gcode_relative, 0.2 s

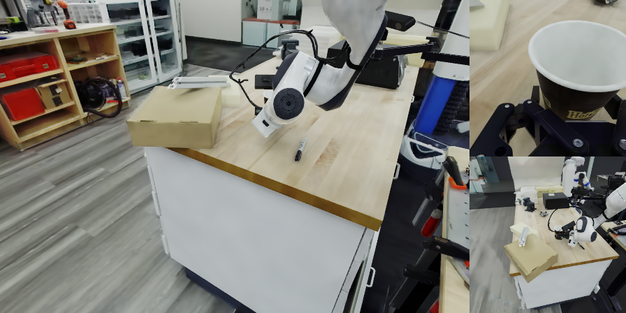R 660 -162 38, 46 -76 -46, -85 -52 0, 77. Camera 280 632 437, 47 -68 -56, -82 -57 0

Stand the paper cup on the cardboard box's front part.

G91 G1 X0.1 Y0.3 Z19.3 A0.0 B0.0 C0.0 S76.8
